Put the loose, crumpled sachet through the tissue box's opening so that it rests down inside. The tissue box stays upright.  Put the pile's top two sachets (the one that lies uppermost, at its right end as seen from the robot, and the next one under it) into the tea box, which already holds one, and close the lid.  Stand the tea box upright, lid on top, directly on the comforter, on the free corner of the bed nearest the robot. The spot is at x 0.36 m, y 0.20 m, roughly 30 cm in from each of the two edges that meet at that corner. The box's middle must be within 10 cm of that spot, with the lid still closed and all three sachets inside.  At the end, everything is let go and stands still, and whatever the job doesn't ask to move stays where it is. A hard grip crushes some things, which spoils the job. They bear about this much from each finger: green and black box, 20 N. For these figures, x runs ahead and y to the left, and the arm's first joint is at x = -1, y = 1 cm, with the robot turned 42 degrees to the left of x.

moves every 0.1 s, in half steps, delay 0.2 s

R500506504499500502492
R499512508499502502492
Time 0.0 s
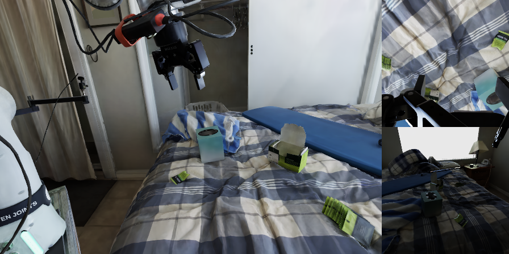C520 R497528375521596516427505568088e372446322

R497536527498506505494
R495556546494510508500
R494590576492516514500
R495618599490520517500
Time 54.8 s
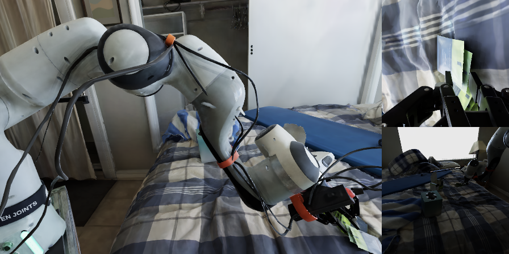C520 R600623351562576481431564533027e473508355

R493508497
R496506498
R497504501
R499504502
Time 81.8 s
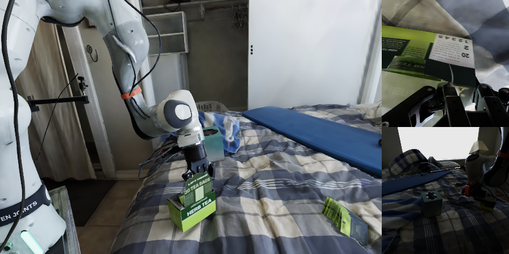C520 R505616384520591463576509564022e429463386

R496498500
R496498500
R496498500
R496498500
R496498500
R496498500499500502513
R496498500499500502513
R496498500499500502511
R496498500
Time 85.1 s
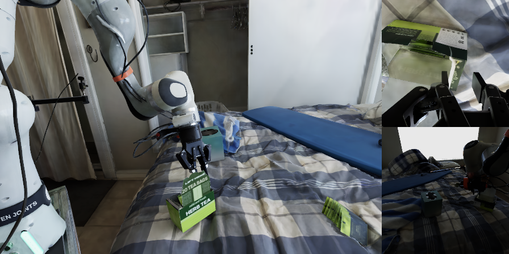C520 R501602389519591463576511564035e421454378

hold
hold
hold
R498490495504502500500
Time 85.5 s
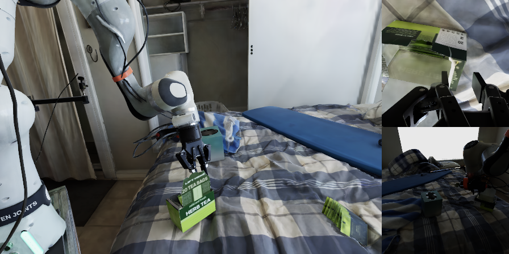C520 R501602389519591463576510564035e421454378

R495478487506502501500
R485446469514506502500
R476418456521510503500
R465384438530514507500
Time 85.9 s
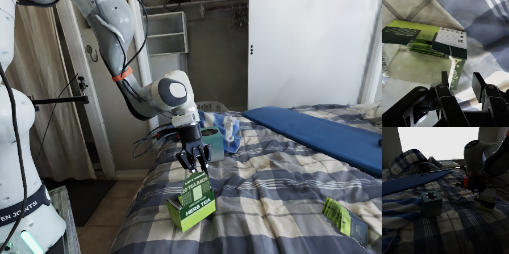C520 R502601388519591464577509563035e420453375

R453360424536516508500
R467368404533512510500
R483386391530508511500
R501446402520502509500
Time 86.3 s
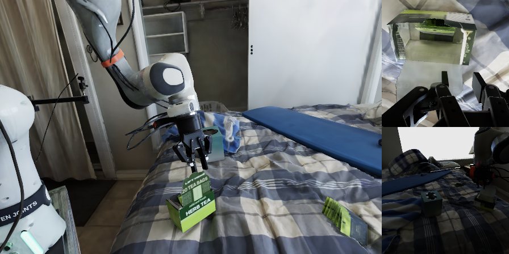C520 R501588380517595472582502557035e415446359

R514500416512498508500
R500544461502496505500
R492570503
R477572542
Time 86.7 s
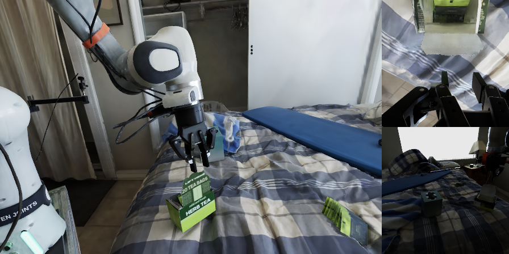C520 R501579365513598483584498554035e409442339

R467566562
R466566570
R466570570
R475576555
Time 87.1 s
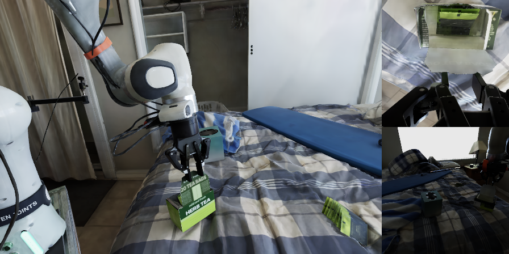C520 R496588370513598483583499556035e412443345

R484580539
R496572523
R504562511
R509552504
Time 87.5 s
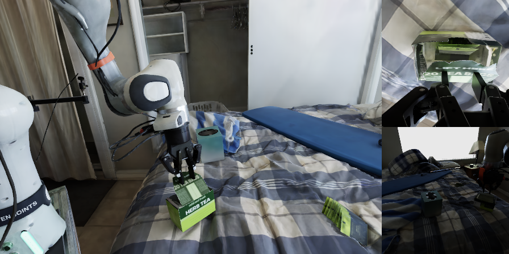C520 R490597379513598484583499556035e415445356

R513544499
R516532499
R519520498
R519512498
